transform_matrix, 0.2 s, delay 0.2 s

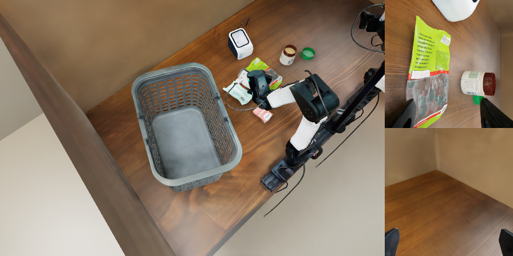R 209 -432 243, 74 -65 -18, -66 -75 0, 95. L 355 87 93, 54 -70 -47, 5 -53 85, 56. Camera -71 844 1190, 35 -30 -89, -65 -76 0
right matrix: 0.133 -0.657 0.742 0.209 -0.119 -0.754 -0.646 -0.432 0.984 -0.003 -0.179 0.243; gripper: 0.095
left matrix: 0.839 0.051 0.542 0.355 0.484 -0.525 -0.700 0.087 0.249 0.849 -0.465 0.093; gripper: 0.056

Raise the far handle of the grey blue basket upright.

right matrix: 0.132 -0.657 0.742 0.209 -0.120 -0.754 -0.646 -0.432 0.984 -0.004 -0.178 0.243
left matrix: 0.503 -0.031 0.864 0.410 0.534 -0.775 -0.339 0.138 0.680 0.631 -0.373 0.154; gripper: 0.027
